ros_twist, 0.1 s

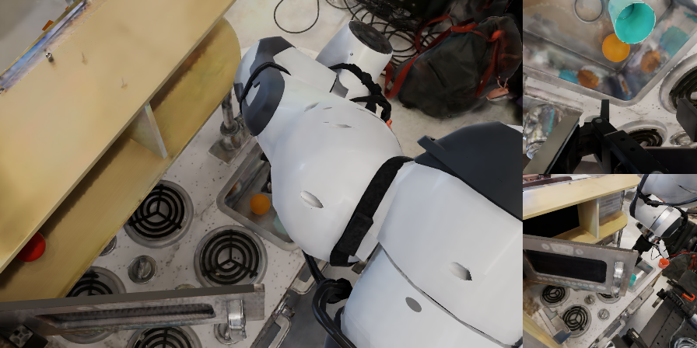R 580 -129 90, 20 35 -91, -57 80 18, 66. Camera 363 206 970, 23 -34 -91, -82 -57 0

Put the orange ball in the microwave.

twist: {linear: {x: 0.002, y: -0.029, z: -0.056}, angular: {x: -0.06, y: 0.16, z: 0.01}}
gripper: {position: 0.065}
